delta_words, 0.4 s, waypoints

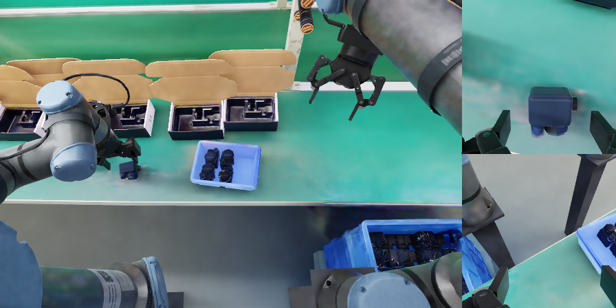R 193 509 357, -37 70 -61, -85 1 53, 87. L -361 709 337, 0 100 0, 97 0 23, 77. Camera 772, -5 89 45, 100 6 0

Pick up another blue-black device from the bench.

R right 0 open 1 L right 2 down 38 tipaway 0 close 1
